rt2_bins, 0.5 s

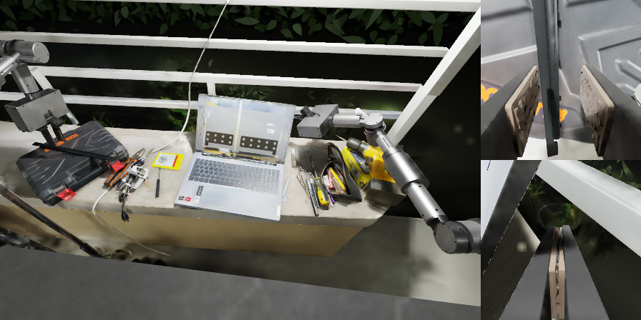R 785 -107 119, 46 75 -48, 85 -53 0, 0. L 568 723 129, -24 3 -97, -96 11 24, 28. Base. Head 7 51. Camera 85 9 722, 62 7 -78, 12 -99 0

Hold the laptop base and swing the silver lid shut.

0 128 128 128 128 128 128 255 121 88 157 104 116 147 255 128 128 128 128 128
